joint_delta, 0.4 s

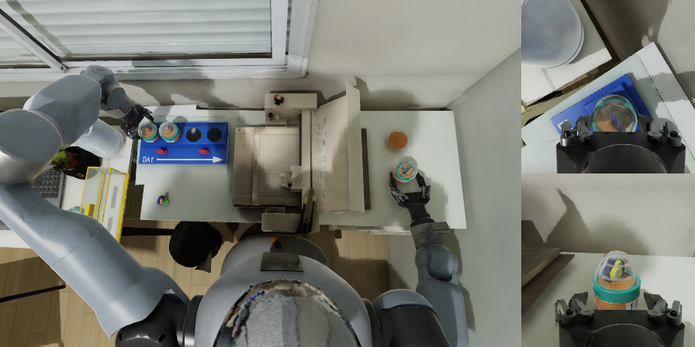R joints -105 64 52 105 31 6 -17, 371 -416 24, 95 9 -31, 10 -100 0, 79. L joints 118 56 -33 -75 147 26 -39, 508 445 66, 0 1 -100, 86 -51 0, 64. Camera 145 9 1002, 22 5 -97, 1 -100 -5

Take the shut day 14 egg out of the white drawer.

R507498497497499497502501 L500500500500500500500458
